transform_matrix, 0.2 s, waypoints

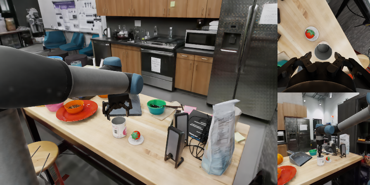R 489 144 106, 0 0 -100, -71 71 0, 85. Camera -133 -322 611, 79 43 -44, 46 -88 -4
matrix: -0.709 -0.705 0.001 0.489 -0.705 0.709 0.002 0.144 -0.002 0.000 -1.000 0.106; gripper: 0.085

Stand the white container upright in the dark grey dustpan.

matrix: -0.709 -0.705 0.001 0.487 -0.705 0.709 0.001 0.144 -0.001 0.000 -1.000 0.074
